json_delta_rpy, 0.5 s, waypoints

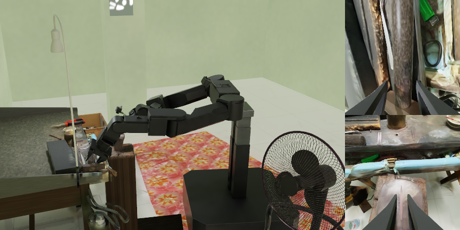R 693 115 42, 75 15 -64, 19 -98 0, 16. L 796 399 25, 56 -15 -81, -83 -10 -55, 44. Base. Camera 558 1935 798, -8 -94 -34, -100 8 0

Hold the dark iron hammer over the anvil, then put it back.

{"right": {"position": {"x": -12.8, "y": -1.7, "z": 1.8}, "rotation": {"roll": -0.5, "pitch": 3.7, "yaw": -0.8}, "grip": 0.18}, "left": {"position": {"x": -17.0, "y": 3.5, "z": 10.3}, "rotation": {"roll": 0.8, "pitch": 1.4, "yaw": 0.2}, "grip": 0.45}}
